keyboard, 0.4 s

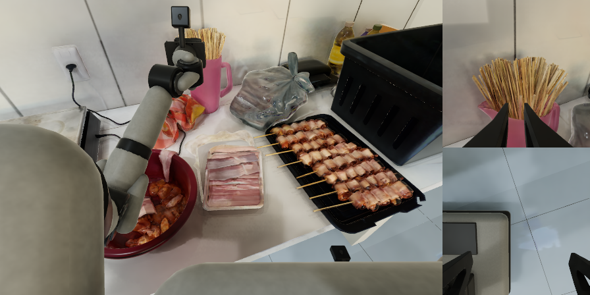R 342 793 170, 1 96 29, 100 -1 0, 89. L -89 239 656, 7 3 100, 100 0 -7, 15. Base. Camera 541, -1 71 70, 100 1 0

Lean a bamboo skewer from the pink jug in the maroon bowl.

L> d10 f36 w27 i3 j1 x1
